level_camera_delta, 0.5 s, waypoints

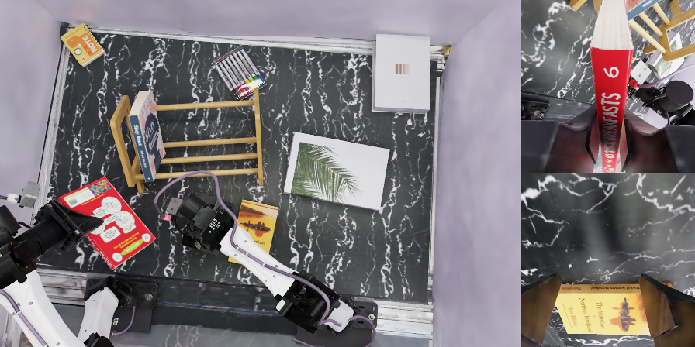R -127 1179 3, -30 95 3, 30 6 95, 87. L -381 978 15, 38 77 51, 62 -62 47, 17. Camera 1231, 0 99 13, 100 0 0

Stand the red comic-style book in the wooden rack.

R505477495505489497501 L526420622564536520483
